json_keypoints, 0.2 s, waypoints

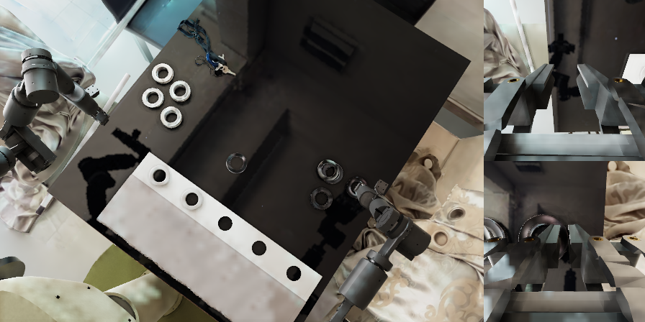R 699 -381 29, 35 2 -94, 4 -100 0, 10. L 403 403 113, -4 -4 -100, 0 -100 4, 29. Camera 365 -145 1202, 16 11 -98, 58 -82 0
{"right": {"points": [656.2, -382.8, 141.2, 698.1, -365.9, 29.1, 699.3, -395.5, 29.0]}, "left": {"points": [407.2, 408.0, 232.6, 403.0, 378.3, 113.9, 402.8, 426.9, 111.7]}}

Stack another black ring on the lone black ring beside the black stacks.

{"right": {"points": [656.1, -383.0, 139.1, 698.6, -368.0, 27.1, 699.7, -394.7, 27.1]}, "left": {"points": [407.2, 408.0, 232.6, 403.0, 377.5, 113.9, 402.8, 427.7, 111.7]}}
